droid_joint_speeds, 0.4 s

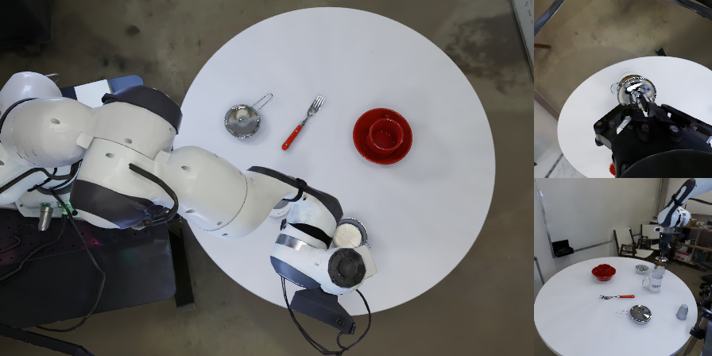R joints -28 43 -4 -102 4 144 -90, 549 -340 137, -2 1 -100, -83 56 2, 17. Camera 399 -397 1415, 5 25 -97, 98 -19 0

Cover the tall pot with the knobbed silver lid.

[-0.01, 0.14, 0.01, 0.06, 0.01, 0.07, -0.02, 1.00]
